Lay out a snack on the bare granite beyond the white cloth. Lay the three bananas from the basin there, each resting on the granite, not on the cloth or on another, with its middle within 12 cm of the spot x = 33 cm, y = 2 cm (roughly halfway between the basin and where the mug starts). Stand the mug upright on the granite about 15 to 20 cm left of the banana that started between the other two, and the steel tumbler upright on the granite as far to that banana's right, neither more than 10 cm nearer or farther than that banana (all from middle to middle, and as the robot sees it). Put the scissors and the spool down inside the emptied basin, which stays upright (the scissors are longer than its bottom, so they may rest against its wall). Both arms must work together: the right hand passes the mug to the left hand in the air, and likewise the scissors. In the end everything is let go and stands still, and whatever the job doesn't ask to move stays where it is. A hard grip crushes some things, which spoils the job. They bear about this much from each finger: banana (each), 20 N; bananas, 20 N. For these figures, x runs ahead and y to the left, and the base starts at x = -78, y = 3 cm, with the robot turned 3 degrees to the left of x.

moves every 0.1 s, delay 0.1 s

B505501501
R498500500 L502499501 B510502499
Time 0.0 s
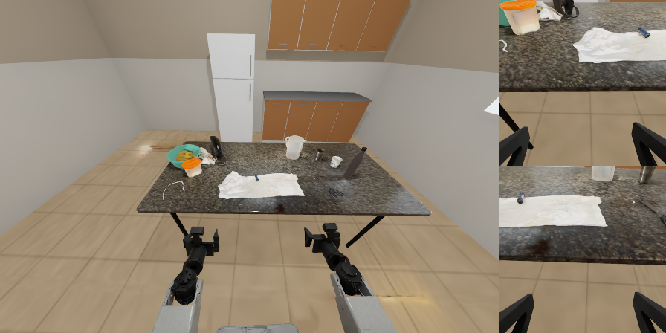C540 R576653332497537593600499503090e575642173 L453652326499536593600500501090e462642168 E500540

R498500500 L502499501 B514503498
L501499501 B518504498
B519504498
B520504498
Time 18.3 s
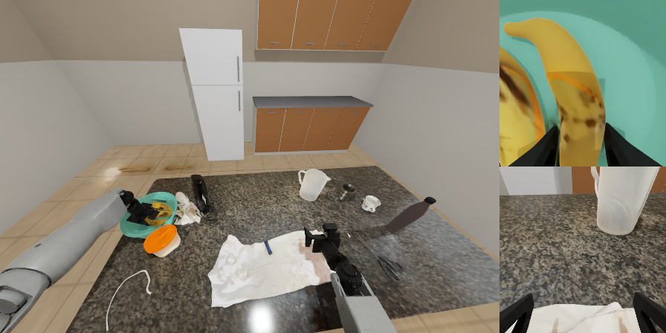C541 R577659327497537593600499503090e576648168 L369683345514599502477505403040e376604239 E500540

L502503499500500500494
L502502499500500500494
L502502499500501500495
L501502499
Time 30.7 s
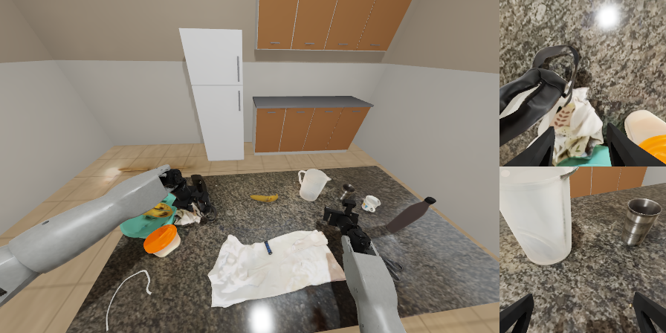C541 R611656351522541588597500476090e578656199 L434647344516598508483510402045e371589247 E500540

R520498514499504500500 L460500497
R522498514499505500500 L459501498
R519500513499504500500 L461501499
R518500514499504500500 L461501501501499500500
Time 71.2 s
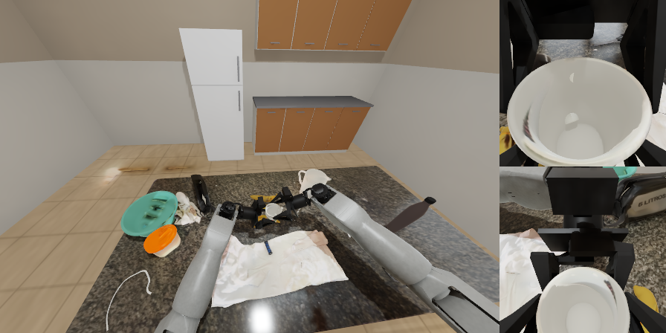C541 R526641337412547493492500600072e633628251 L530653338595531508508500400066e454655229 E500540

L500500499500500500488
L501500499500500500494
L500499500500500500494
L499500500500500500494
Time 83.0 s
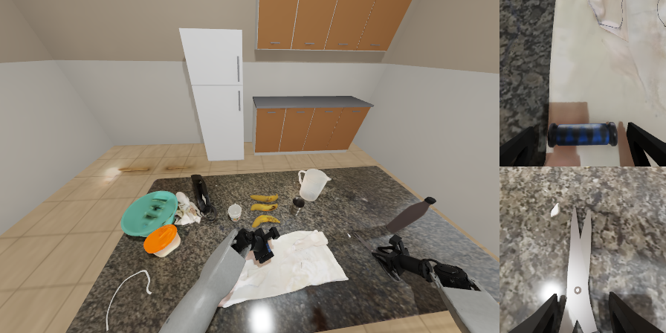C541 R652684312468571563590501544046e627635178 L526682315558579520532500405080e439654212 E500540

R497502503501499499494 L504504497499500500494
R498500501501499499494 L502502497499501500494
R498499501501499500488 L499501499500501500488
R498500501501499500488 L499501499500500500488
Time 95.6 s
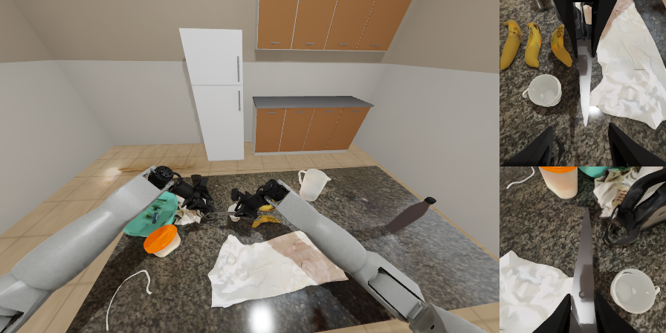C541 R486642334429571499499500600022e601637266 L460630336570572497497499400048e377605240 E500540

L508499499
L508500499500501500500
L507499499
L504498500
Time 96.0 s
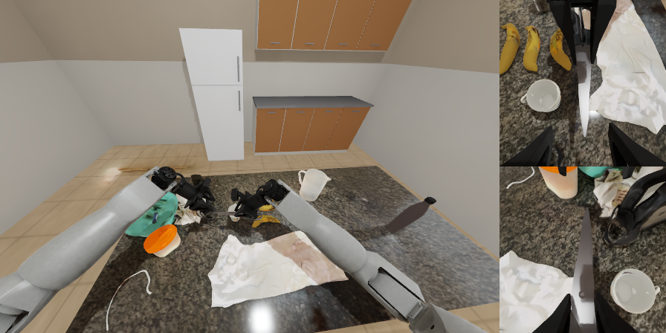C541 R486642334429571499499500600022e601637266 L463630336570571497496499400048e378606241 E500540

L502498500
hold
hold
L506504499500500499491
L511509498500500499491
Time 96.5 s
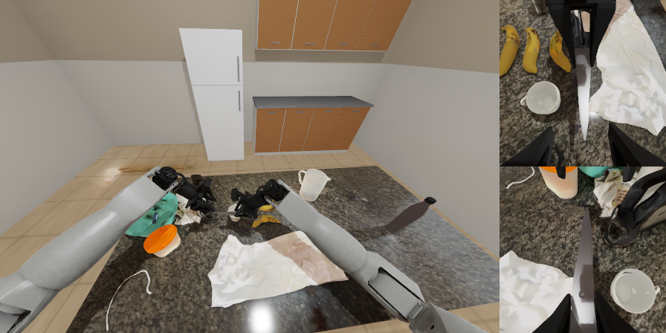C541 R486642334429571499499500600022e601637266 L464630336570571497496499400046e379607241 E500540

L518516496500500499490
L521520494500500500495
L519518494
L515514495
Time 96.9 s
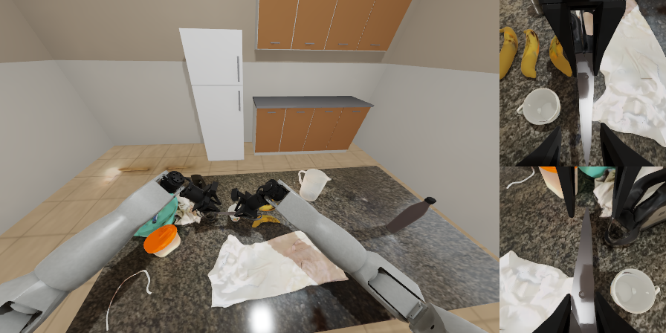C541 R486642334429571499499500600022e601637266 L469634336570571498497500400034e381609242 E500540

L511511498
L509509499
L507507499
L506506499
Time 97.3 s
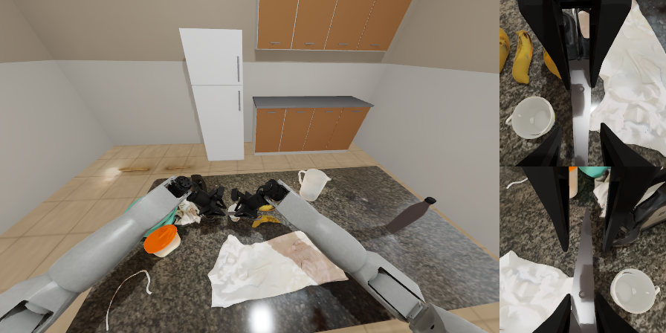C541 R486642334429571499499500600022e601637266 L475640334570571497496500400034e383613242 E500540

L505506499
L505507499
L506508498
L504506499
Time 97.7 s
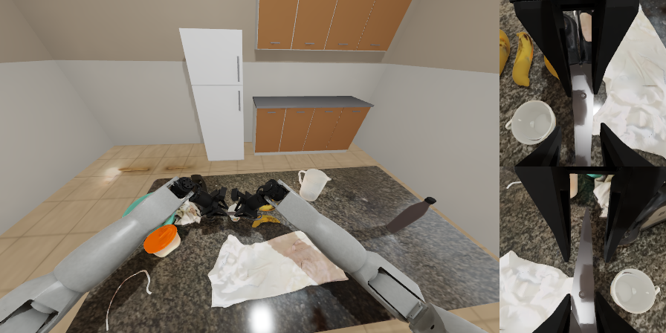C541 R486642334429571499499500600022e601637266 L477641334571571497496501400034e384614243 E500540

L502503499500500499466
L500501500500500500466
L500502499499500500481
L499501500500500500484
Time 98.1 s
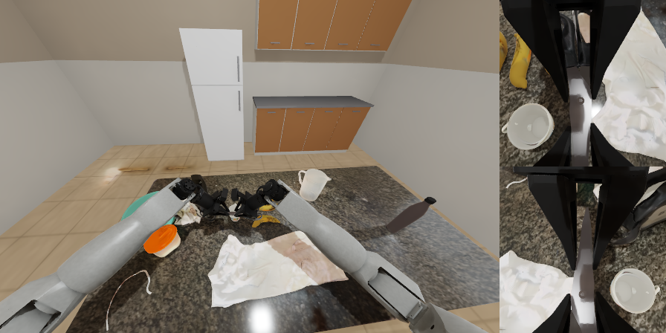C541 R486642334429571499499500600022e601637266 L479642334571571497496500400017e385615243 E500540

L499500501500500500484
L499500500500500500484
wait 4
R500500500500500500540
R500499500500500500540
R499499500500500500538
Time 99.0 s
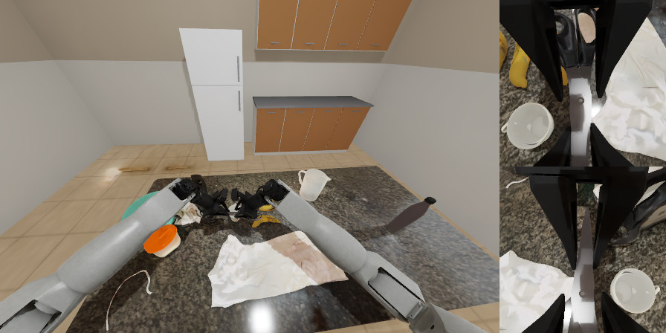C541 R486642334429571499499500600033e601637266 L478642334571571497496500400017e385615243 E500540

R500499500500500500517 L501499499
R507491500500500500507
R514484500
R523475501 L495499500
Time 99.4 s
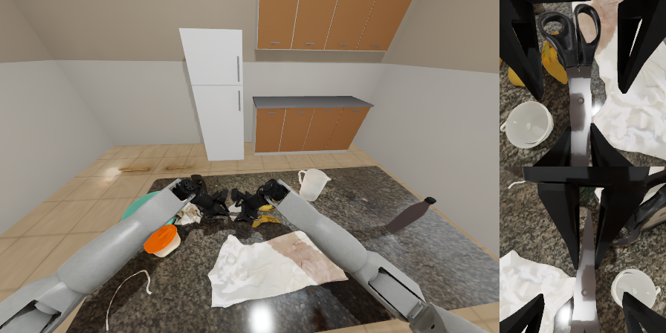C541 R486640333429571498498500600071e602637266 L478643334570571497496500400017e385615242 E500540

R529473503 L489498501500500501490
R527477501 L488499501
R529483500499503500500 L477498502500499502490
R533486499499504500500 L468497504500498502490
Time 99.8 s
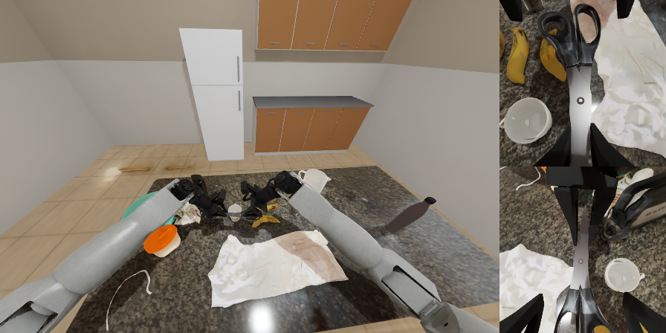C541 R496630334429570499498499600071e610633267 L476643334570571497495500400017e384613241 E500540

R534488498499504499500 L466498503500498503490
R535498496498506499506 L464499503500498503490
R536501496499508500506 L463498502500499503490
R535504495499508500500 L463498502499499503490
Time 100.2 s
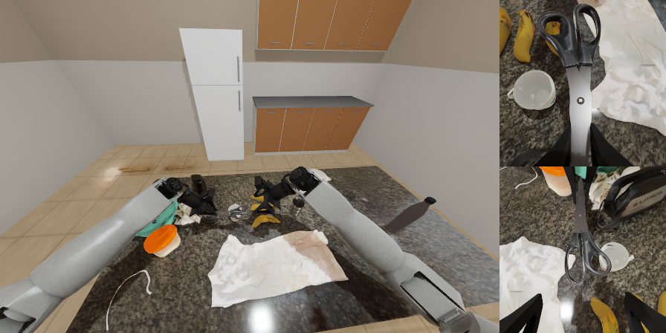C541 R508625335428569504504498600075e618631263 L463642334568573498498499400017e379608238 E500540

R536508494498508500500 L461498504500498503490
R537507494498509500500 L461498503500498503490
R536507494498508500500 L463498502500498503490
R536508493498508500500 L462498502500498503490
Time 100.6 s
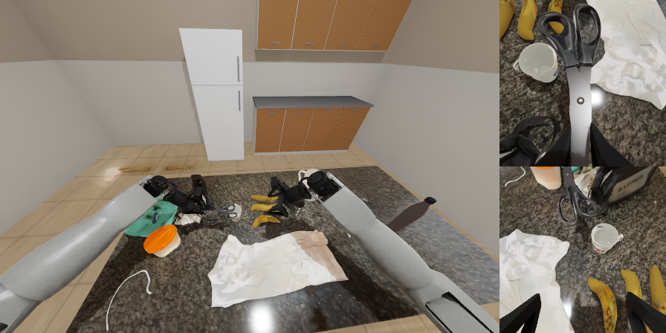C541 R522625334428569512514499599076e626632253 L449642335565576499500499400017e374603235 E500540

R536507495499508500500 L462497502500498502490
R535507494499508500500 L462498502499498503490e492490491
R534508494498507500506 L462498503500498503490e493491493
R535507494498508500506 L463499504500498503490
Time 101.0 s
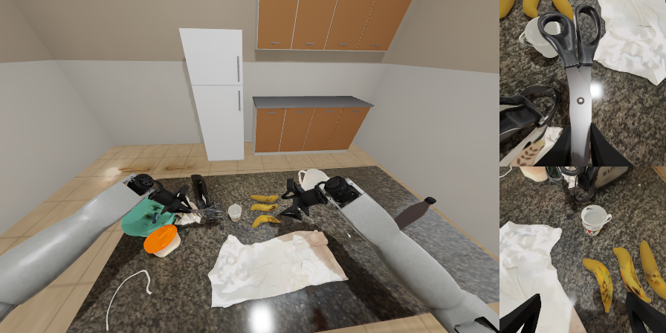C541 R536626333429568519525499597077e633631242 L435640336563578500502499400017e370598231 E500540

R535507495499508500500 L463500503500498503490
R535507494499507500500 L462499504500498503490
R535508493499507501500 L462498505500499503490
R534507494499507501500 L463497506500498503490
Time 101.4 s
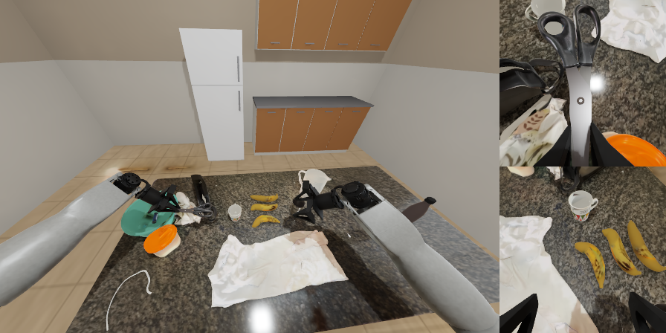C541 R550627333431568526535500594082e639630232 L421641336560580501504499400017e368594229 E500540

R533507493499507500500e516490471 L463497507500498503490
R533506493499507500500e517488472 L462495509500498503490
R534506493499507500500 L464495510501498503490
R521505497500505500500 L463496511501498503490
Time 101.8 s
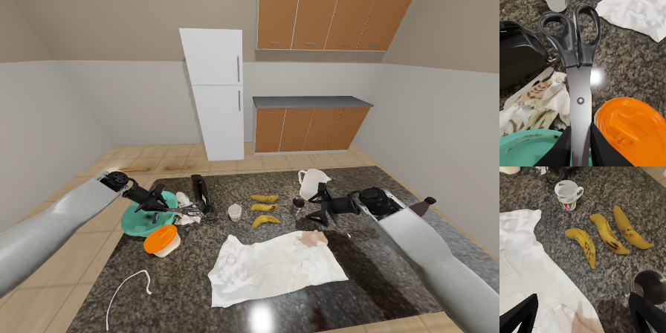C541 R562628332433567531543501590082e643628223 L409641337558582501506497400017e367592229 E500540

R504506496 L462497511501498503490
R496504496e506494499 L464496512501498503490e499491507
Re508492501 L466496512501498503490e499492509
L464493514501499503490
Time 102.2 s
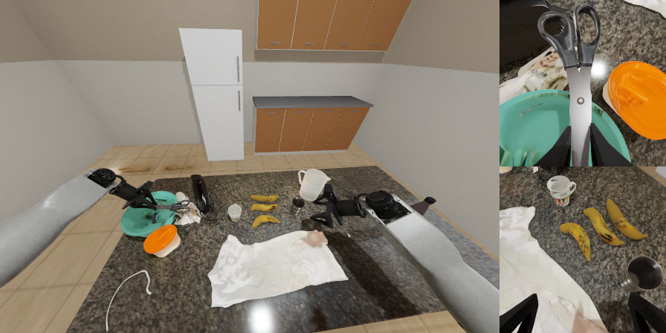C541 R567630331434567534548502588082e645626218 L393641341554584503509498400017e367590231 E500540

L465495514501498503490
L465495515501498503490
L468498514501499502490
Re508491501 L470497514501499501490e503495515
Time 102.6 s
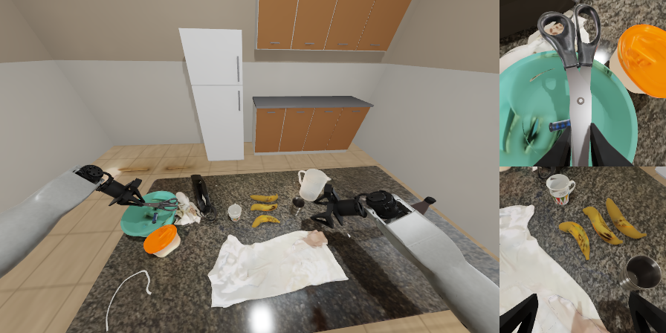C541 R568630331435567535548501588082e647625218 L377640344550587504511498401017e367589235 E500540

Re510490502 L470503514501498502490e504495516
L468505513501498503490
L470504513501498502490
L484501509
